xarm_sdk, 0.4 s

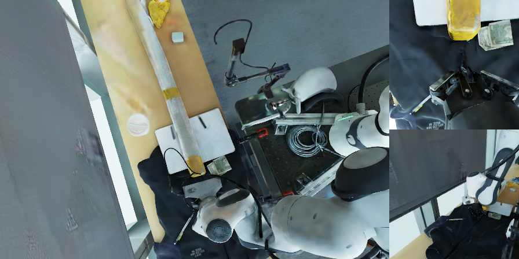R 574 46 30, -2 -19 -98, -100 4 1, 21. Camera 588 -75 1076, -5 -15 -99, -95 32 0
arm.set_servo_cartesian([574.3, 46.2, 29.9, 179.5, -10.9, -92.5])
arm.set_gripper_position(204)

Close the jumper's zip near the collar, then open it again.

arm.set_servo_cartesian([572.8, 20.8, 32.1, 179.9, -10.3, -89.5])
arm.set_gripper_position(0)
